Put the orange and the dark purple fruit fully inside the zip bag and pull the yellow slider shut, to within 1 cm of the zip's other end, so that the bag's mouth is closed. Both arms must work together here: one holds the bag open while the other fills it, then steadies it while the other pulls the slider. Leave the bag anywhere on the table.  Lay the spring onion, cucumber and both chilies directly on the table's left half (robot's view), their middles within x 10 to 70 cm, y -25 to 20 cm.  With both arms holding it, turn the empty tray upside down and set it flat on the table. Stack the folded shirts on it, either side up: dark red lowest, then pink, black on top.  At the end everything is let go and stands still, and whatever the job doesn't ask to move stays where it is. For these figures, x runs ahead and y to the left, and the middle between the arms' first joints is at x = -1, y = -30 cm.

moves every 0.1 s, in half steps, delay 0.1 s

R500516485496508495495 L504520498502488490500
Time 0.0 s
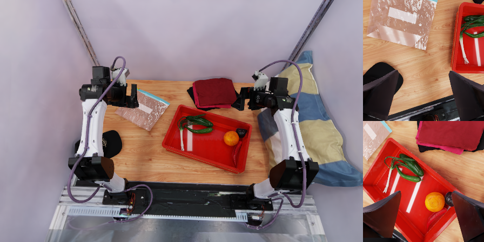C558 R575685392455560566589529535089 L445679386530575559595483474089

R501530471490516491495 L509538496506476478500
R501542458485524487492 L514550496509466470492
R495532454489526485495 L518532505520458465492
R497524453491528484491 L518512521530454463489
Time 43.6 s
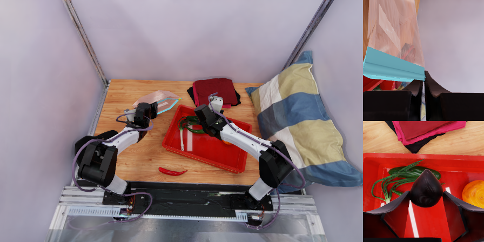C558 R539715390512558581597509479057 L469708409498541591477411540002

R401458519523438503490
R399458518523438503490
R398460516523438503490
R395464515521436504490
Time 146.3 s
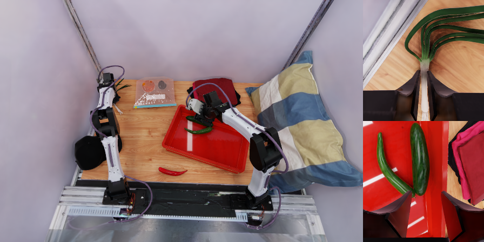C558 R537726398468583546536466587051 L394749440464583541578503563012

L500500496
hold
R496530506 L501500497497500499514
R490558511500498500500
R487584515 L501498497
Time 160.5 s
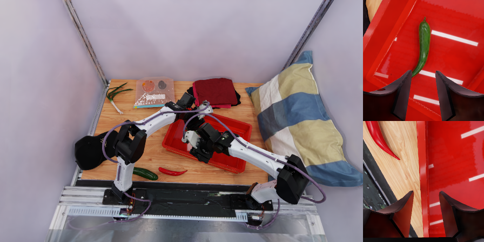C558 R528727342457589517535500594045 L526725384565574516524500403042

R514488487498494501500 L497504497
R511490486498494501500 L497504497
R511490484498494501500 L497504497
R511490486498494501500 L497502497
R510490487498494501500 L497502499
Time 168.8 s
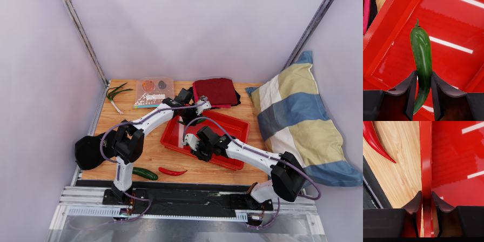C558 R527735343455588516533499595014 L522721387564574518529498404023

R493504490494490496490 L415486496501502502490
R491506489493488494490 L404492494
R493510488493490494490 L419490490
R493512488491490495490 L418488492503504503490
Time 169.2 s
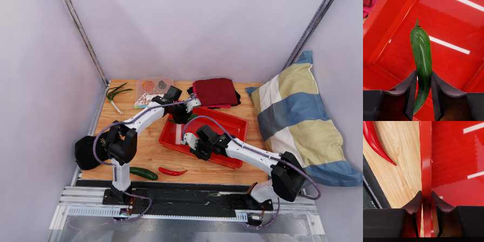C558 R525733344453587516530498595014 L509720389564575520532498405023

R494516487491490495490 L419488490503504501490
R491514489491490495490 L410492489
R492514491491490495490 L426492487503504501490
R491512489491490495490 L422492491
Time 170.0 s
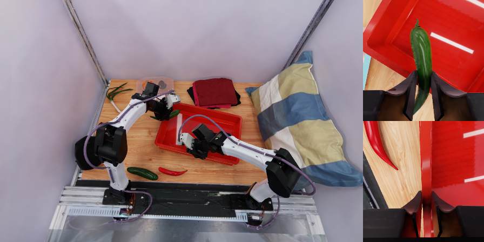C558 R521733345453587513523498597014 L486720395562574524537499407023

R493512488491490495490 L425492483
R491514489491488495490 L418492482500506500490
R493514488491490495490 L433492481
R490514487491488495490 L427492484500504500490
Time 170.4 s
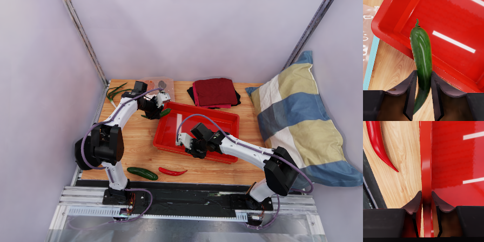C558 R520733345452587511520498598014 L473720397561575525539499408023

R490512487491488495490 L430490485
R488512488491488495490 L421490489500506500490
R490512487491490495490 L437488491
R492512486491490495490 L435490496499504498490
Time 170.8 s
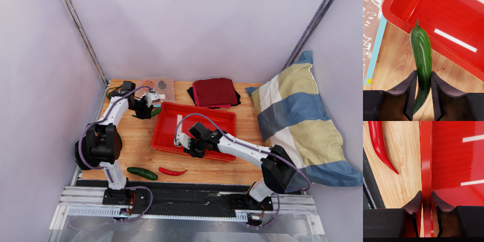C558 R518733346452587509516498599014 L461720397560575527541500409023

R492512486491488495490 L437500495497506499490
R490512487491488495490 L426508495495506498490
R490512487491490495490 L440510492495506498490
R489512485491488495490 L437514491495504498490
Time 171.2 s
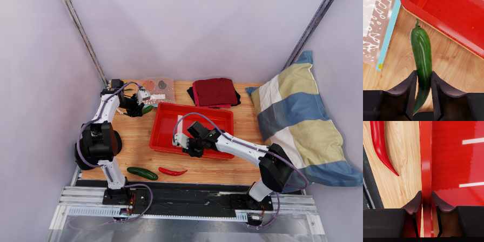C558 R516733346452587508512498599014 L449719400560575530543501410023

R489512485491488495490 L441518491497506497490
R489514485491488495490 L433522497497506497490
R492514486491490495490 L447520495496506495490
R492514486491490495490 L443528495496504495490
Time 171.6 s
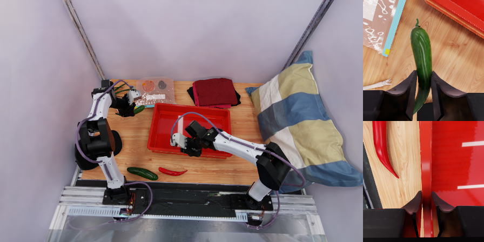C558 R514733347452587506508498600014 L437722402559575531545501411023

R490514487491490495490 L447534493496504495490
R488514488492490497490 L439540496498504495490
R489514485492490497490 L454534494496504495490
R489516485492492497490 L452536495498504496490
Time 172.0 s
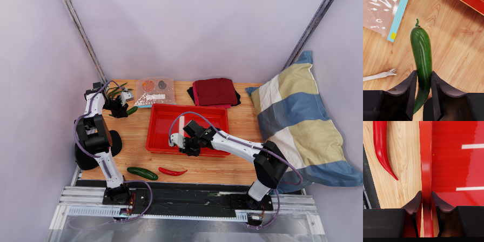C558 R512734347452588505505497600014 L427728403558575531547501412023

R487518486492494497490 L453536497498504496490
R484520488492496497490 L444542501
R485520487492496497490 L455536498498504495490
R486518489493496499490 L454544494498502495490
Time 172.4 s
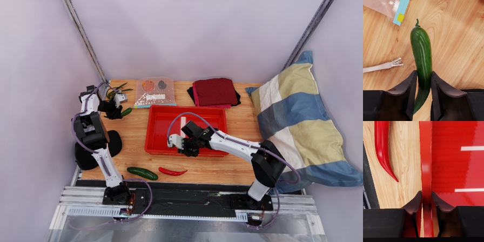C558 R511735346453588503503498600014 L417734405557575532548501412023

R487514490493498499490 L460548494498502495490
R488512492494498501490 L464548498499504494490
R488510492494498501490 L475558498500504496490
R490510491494498501490 L489562496500504496490
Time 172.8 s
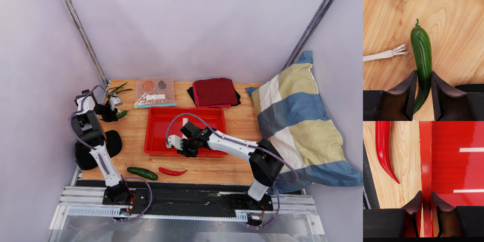C558 R510736346454589502502499600014 L409742406557575532550499413023

R490508491494498501490 L505542496500506496490
R492508492 L513530490499506494490
R492508492494500501527 L517520484497506493515
R494508492496500500527 L516514482495506493515
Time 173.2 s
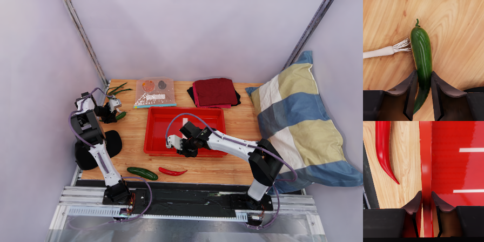C558 R510736346454589502502499600014 L407747408556575534550502413023

R496508491496500500524 L517514479495504493514
R513520481490502493500 L519514479495504493500
R525530473486502489500 L517512479494504492500
R528528475486502489500 L511504486496504495500
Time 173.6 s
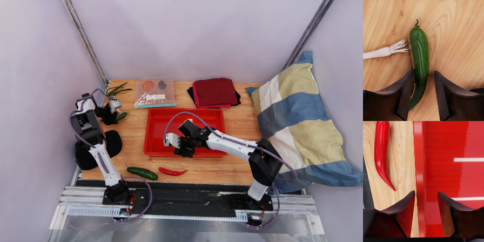C558 R506733349449586506501494600040 L408749407558575533549501413037

R526528475486502489500 L506500493
R532484477487502490500 L501456488
R532434484490502493500 L496410482
R549426502505504502500 L513402475510504498500
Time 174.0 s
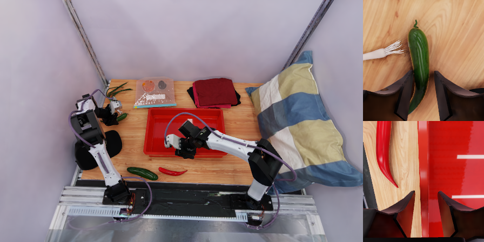C558 R509735346453588502501498600040 L409749405559574531547499412037

R560420528522504516500 L527400473526506499500
R568436536529504522500 L537416466532508499500
R579460542536504521500 L545428469539510500500
R571474547538500522500 L545440482545512502500
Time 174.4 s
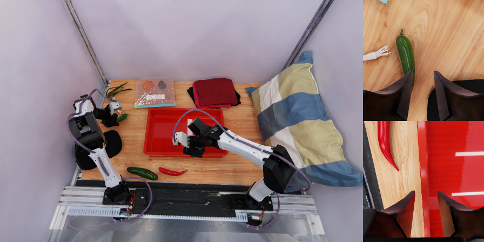C558 R519727347451587508505494600040 L414739398563571532545501411037

R564478551541500524500 L546450484545512502500
R564470555544498526500 L546448486547512503500
R560462561548498529500 L548444490552512503500
R556462558547496527500 L551444491549512502500
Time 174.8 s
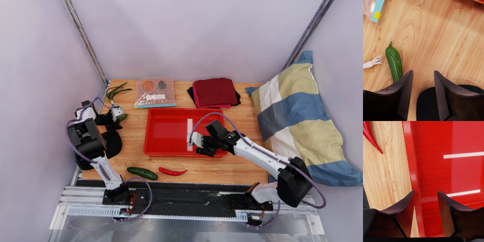C558 R532728351446581521509481598040 L421736391565564540542513410037

R558462557547496527500 L555444491551514502500
R557462556549494527500 L556444493551514502500
R557462551546494526500 L554448489549514502500
R557460551548492525500 L555446487549514502500
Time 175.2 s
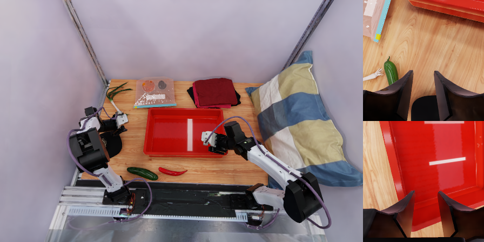C558 R545727358439571535515467593040 L430732386569556547537528412037

R558458553550492524500 L557444486551514502500
R557460549549492522500 L555448487548512501500
R560460546551492521500 L556448484548512499500
R560458546554490522500 L554448485548512499500
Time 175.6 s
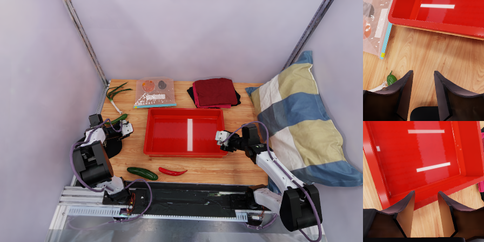C558 R557726364435559547522455587040 L439728380572546552531545416037

R559456544553490521500 L552450484545512498500
R553462542556488519500 L548460485548512499500
R546470539561484515500 L543470490551514502500
R527482527563478505500 L531482497555514506500
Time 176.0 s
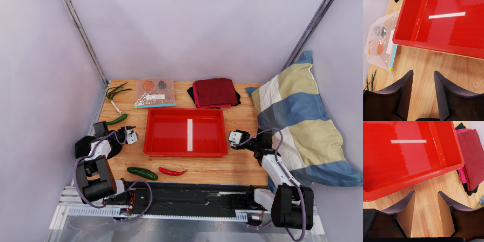C558 R569725369431543558530443577040 L447726375576536555527560424037

R513482519567474493500 L519482505558516512500
R498474516573470483500 L510480513561516515500
R495474513575470478500 L506480515565516519500
R496482511573474477500 L504492514565516519500
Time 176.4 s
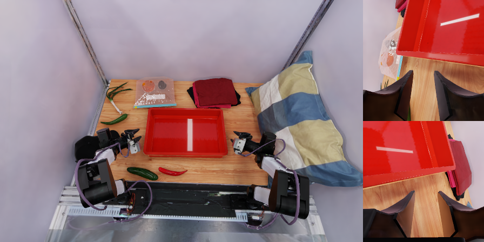C558 R571728371426530560523428565040 L451727373579526555520575437037

R497486508572476475500 L500498511566516521500
R496486506574478474500 L499496513569516522500
R498486505574478474500 L497492512571516523500
R500476504561484480500 L495480513559510520500
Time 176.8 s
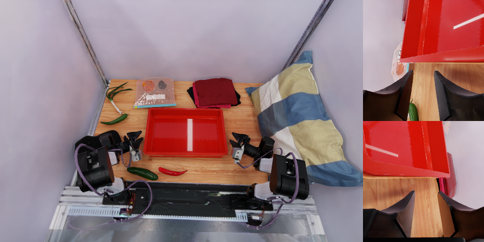C558 R570733370422523558510413548040 L453732372583518553511588453037

R499468507561484480500 L495476513556510519500
R498466505559486481500 L497474512554508518500
R499480503553486481500 L497488508548508516500
R499488498549486483500 L497496503546508515500
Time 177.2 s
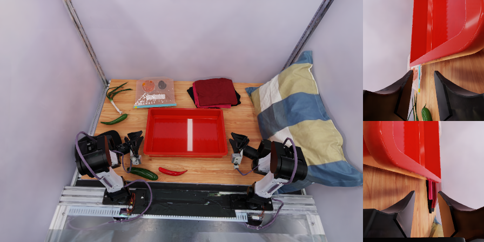C558 R570734371419517557501405530040 L454733372585512551503596472037

R502484499551486482500 L494490507549508518500
R499486498553486481500 L494488507552508519500
R502482499544490485500 L495484509541504515500
R501474502535492489500 L493480510532502512500
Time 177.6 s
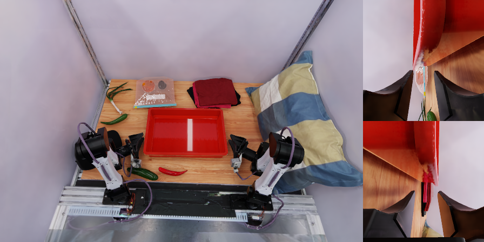C558 R569737370417514554494401515040 L454736371587508548498599487037

R503468503527496492500 L492476512524498509500
R504472505519498494500 L490476513517498508500
R506480504515498495500 L490480513514496507500
R506484504512500497500 L490486511509496505500
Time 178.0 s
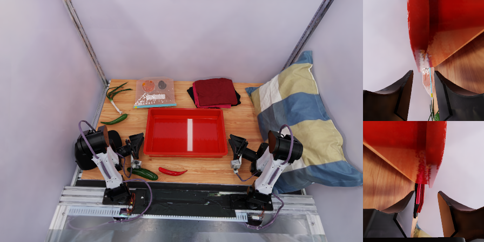C558 R569735370416511553491401506040 L454735371588506547495600495037

R506484504510500498500 L490488511506496504500
R502488504507500497500 L491490510506496504500
R501494502 L493494510
R501496502 L497500508
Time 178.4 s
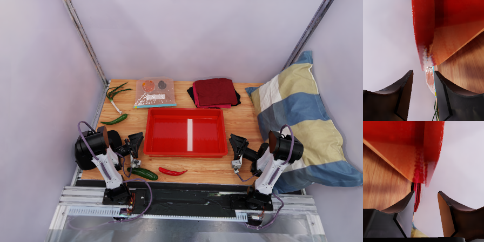C558 R570733370416510553489401502040 L454733372588506548494600499037

L498502505
R501504502 L497504503
R501506502 L499504503
R501504502 L499504503
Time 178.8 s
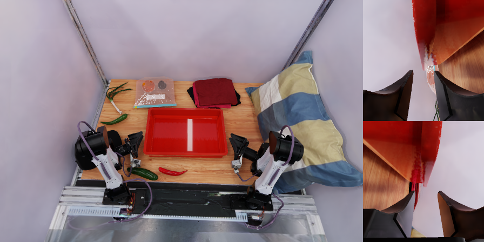C558 R570733370416510553489401501040 L453733372587506548493600499037

hold
hold
hold
hold
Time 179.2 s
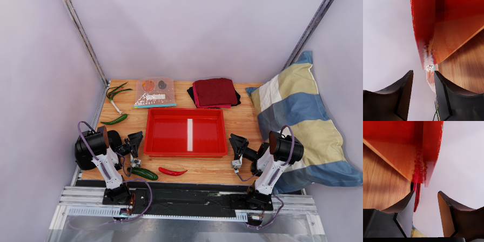C558 R570733370416510553489401502040 L453733373587506549493600499037

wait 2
R487500510501498497500 L510502502498498501500
R478500519500498496500 L518502505497498503500
R472500525499498494500 L523502507497496503500
R472502521499498494500 L524502505
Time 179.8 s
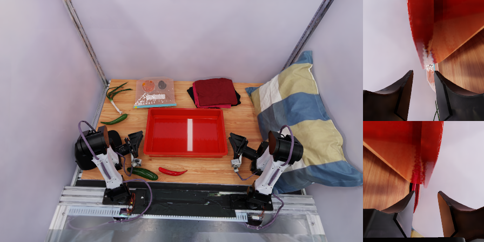C558 R568733372415511552488401501040 L454733374586507550492600499037

R479506516498502495500 L519500505497496503500
R482510510496504495500 L515502500
R482508508497504497500 L516504497
R482506508 L516502497496498502500
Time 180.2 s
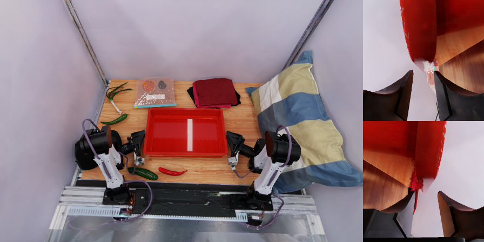C558 R564733374415513551485401500040 L456733375586509550490599500037

R482502508 L517500495
R482502508499504498500 L517502495
R488502507 L514500492
R493502505 L509500492
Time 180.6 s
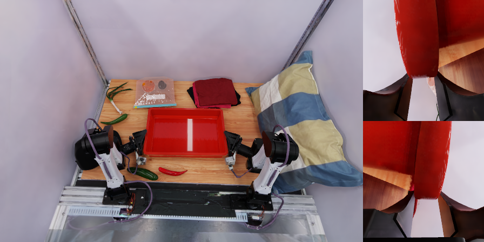C558 R561733374415514551484401500040 L458733376586510551488599500037

R498500505498504501460 L505502491496500500463
R499500503498502501460 L505502491496500500463
R497500503498502501474 L506504489496500500477
R496498502500502500487 L506502489496500500488
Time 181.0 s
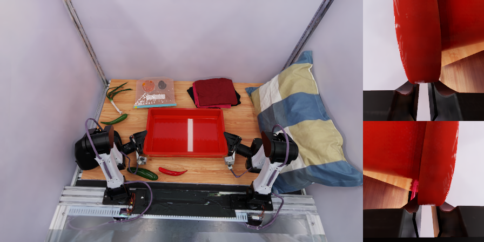C558 R561733375416515552484401501014 L459733376585510551488599500013

R496498502500502500487 L507502490496500500488
R496498502500500500487 L506502493497502499488
L505504496
L505504496
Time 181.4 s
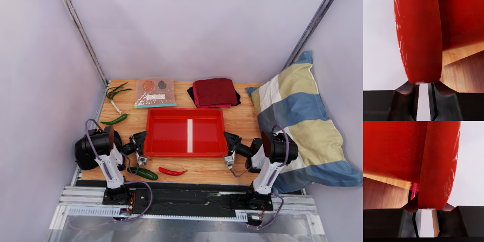C558 R561733375416515553484401502014 L459733375585511552488599499013

L505504496
L505504496
L505504496
L505504496
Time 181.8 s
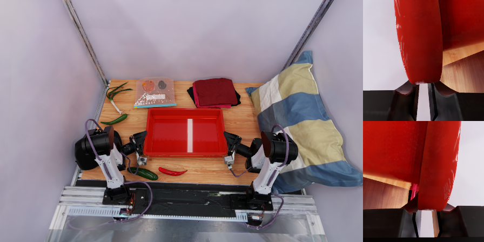C558 R561733375416515553483401502014 L459733375585511552488599499013

L505504496
L505502496
L505502496
L505502496
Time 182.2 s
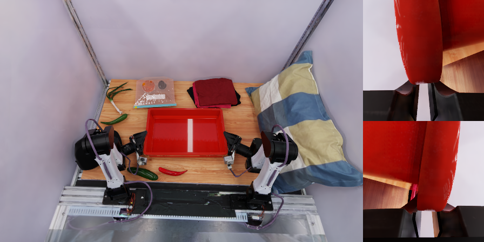C558 R561733375417515553483401502014 L459733375585511552488599499013

L505502496
L505502496
L505502496
R499476498491498504490 L505480498488504497490
R500454500481498506490 L504456500478504494490
R500424500465500509490 L505424502464504492490
R502410499455500511490 L507406501454504490490
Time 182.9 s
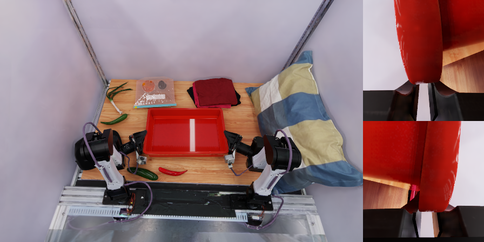C558 R561729375417516553485401506014 L459730375585513552489599493013

R501426497445500513490 L506416504444504487490
R501454493435498516490 L506438499434502485490
R500486489427500517490 L503462492427500484490
R497498484427500517490 L501472488427498484490
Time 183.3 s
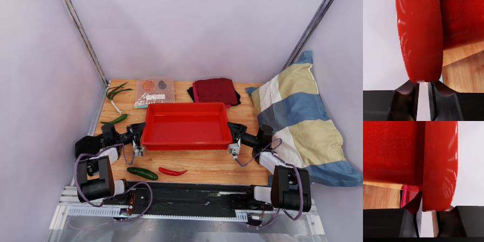C558 R562712377417521551491404525013 L459715378586518547493597475013

R495492483431500517490 L500468489432496484490
R494478485438502518490 L497458493437496486490
R491470489443502519490 L496454495442494488490
R489470490443504521490 L493456499442492488490
